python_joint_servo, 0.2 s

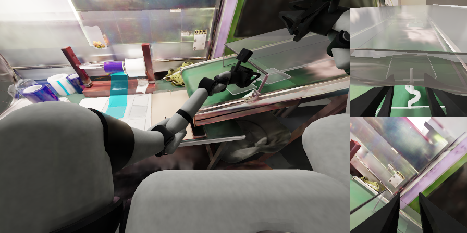R joints -6 46 42 -133 27 19 -41, 552 -300 521, 87 47 14, 24 -67 70, 28. L joints -22 -17 -35 -86 11 21 -32, 559 -304 309, 24 -97 4, -97 -24 3, 44. Torso joints 549. Base. Camera 64 58 547, 69 1 -72, 0 -100 -1
right.servo_j([-0.109, 0.809, 0.740, -2.320, 0.476, 0.332, -0.715])
right.gripper.move(0.028)
left.servo_j([-0.392, -0.289, -0.612, -1.508, 0.199, 0.369, -0.563])
left.gripper.move(0.044)
torso.move(0.549)
base.move(0.000, 0.000, 0.000)

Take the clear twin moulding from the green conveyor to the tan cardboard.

left.servo_j([-0.395, -0.302, -0.613, -1.494, 0.195, 0.365, -0.562])
left.gripper.move(0.045)
